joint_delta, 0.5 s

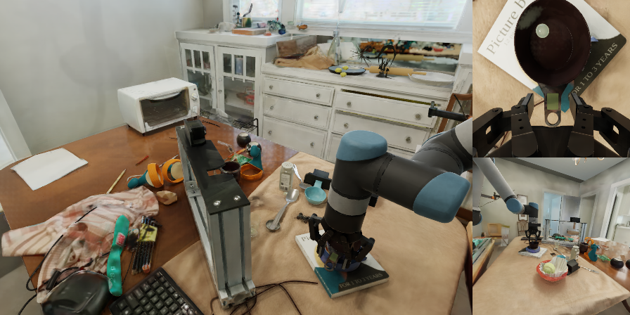R joints -180 -73 127 -144 -88 80, 454 138 81, 0 3 -100, -99 -17 0, 46. Camera 302 568 594, 63 -58 -52, -68 -73 -3

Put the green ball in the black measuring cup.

R480430472599500457501
